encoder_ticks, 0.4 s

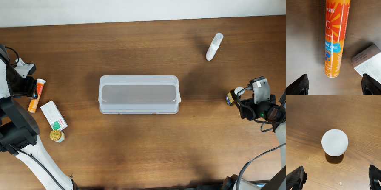R joints -32 80 45 -27 -28 -39, 315 -349 106, 61 18 -78, 27 -96 -1, 71. L joints 26 135 121 -81 -2 36, 389 451 77, -11 -2 -99, -14 -99 4, 57. Camera 42 34 909, 36 -2 -93, -5 -100 0
1679,2954,2555,1739,1726,1600,71,2339,3582,3419,1122,2028,2454,57

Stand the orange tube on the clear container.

1682,2961,2553,1741,1719,1585,72,2331,3564,3397,1133,2012,2477,58
